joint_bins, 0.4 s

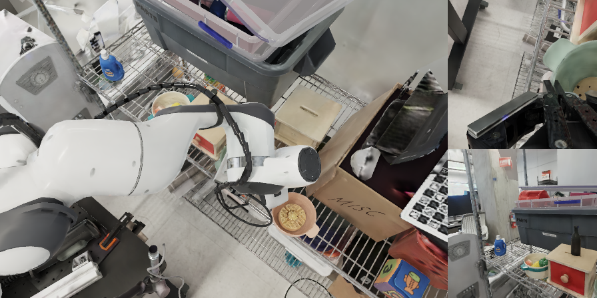R joints -23 66 -10 -62 35 106 27, 642 -243 43, -5 51 -86, 95 28 11, 5. Camera 365 -455 891, 34 30 -89, 64 -77 -1

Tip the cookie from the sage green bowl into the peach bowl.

130 116 126 117 128 127 127 0
